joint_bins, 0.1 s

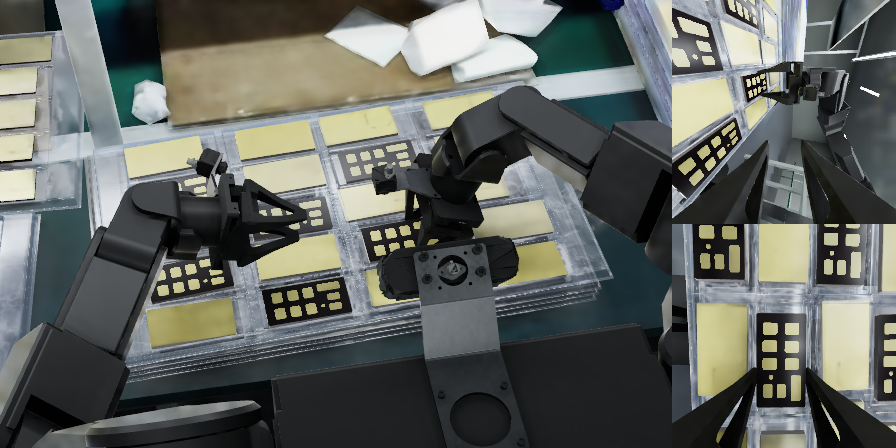R joints -59 21 69 -51 -38 62 41, 514 -91 31, 0 38 -92, 100 5 2, 55. L joints 34 -25 -36 75 114 8 -68, 473 72 128, 1 -97 -26, 1 -26 97, 36. Camera -355 150 1170, 62 -10 -78, -16 -99 0

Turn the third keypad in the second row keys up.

128 128 128 128 127 128 128 172 128 128 128 128 128 128 128 93
